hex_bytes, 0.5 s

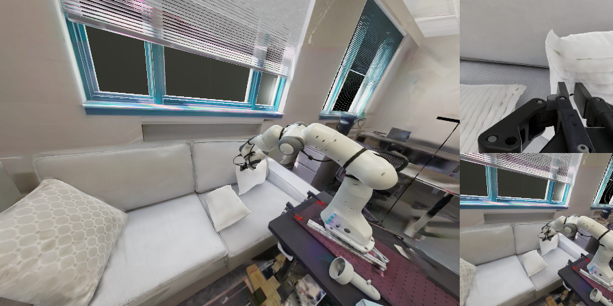R 216 716 1138, -33 82 46, 84 3 54, 9. Camera 946, 6 44 90, 99 -14 0

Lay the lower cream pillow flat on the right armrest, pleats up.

8018067FD7F97F7801EBE
